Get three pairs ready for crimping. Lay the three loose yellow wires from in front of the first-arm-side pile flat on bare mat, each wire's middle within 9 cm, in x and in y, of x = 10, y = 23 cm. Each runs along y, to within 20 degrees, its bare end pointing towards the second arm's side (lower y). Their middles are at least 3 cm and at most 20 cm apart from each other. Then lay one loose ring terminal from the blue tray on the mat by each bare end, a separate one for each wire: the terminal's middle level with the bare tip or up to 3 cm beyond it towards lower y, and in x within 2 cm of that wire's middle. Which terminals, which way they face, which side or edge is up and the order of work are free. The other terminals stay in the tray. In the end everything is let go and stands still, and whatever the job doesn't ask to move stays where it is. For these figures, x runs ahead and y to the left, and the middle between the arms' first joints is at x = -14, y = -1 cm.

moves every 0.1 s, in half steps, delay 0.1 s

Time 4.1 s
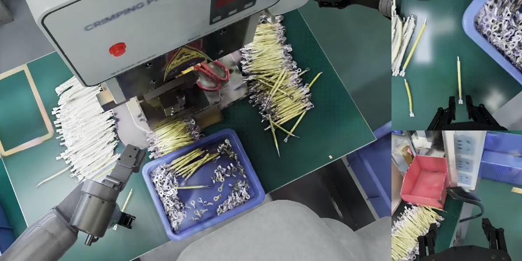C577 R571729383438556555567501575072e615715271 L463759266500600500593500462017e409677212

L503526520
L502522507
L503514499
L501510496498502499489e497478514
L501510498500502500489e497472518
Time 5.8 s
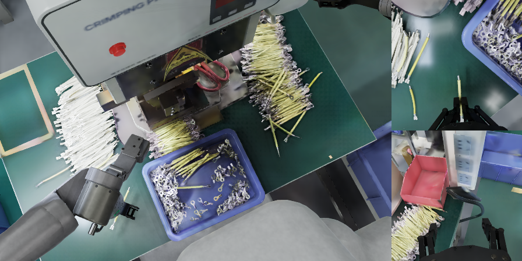C577 R571729383438556555567501575072e615715271 L464756269500600500592500461004e408665221

hold
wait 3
L492500488500516500497
L485500479500532500497
L483500468498536499497
L485500466498536499497e493452484
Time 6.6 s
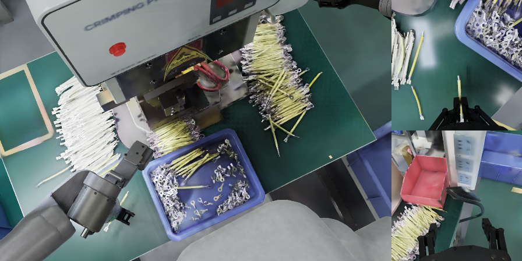C577 R571729383438556555567501575072e615715271 L462756267500600501585501448004e407664218

L481500467497538501497
L475500471499538502497
L479508471497536501497
L484514468497536501497e501454496
L488520476498536499497e503452508
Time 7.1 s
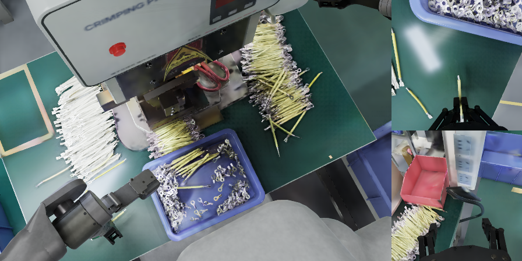C577 R571729383438556555567501575072e615715271 L458757260500600501562501421003e406656214

L486520482497534501497
L490516487497522501497
L492514493499510502497
L495514496500506500497
L497516497e497518492
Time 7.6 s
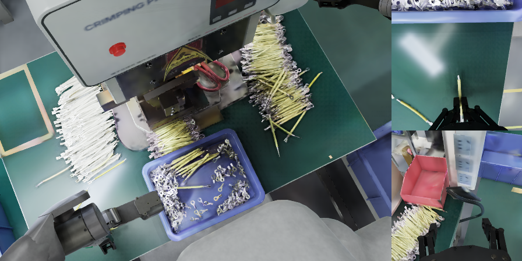C577 R571729383438556555567501575072e615715271 L457761257500600500544500410003e407649217

L495516496500504500497e497522492
L497512497
L499504497498500499514
L499498497498500499514
L498500499500500500511
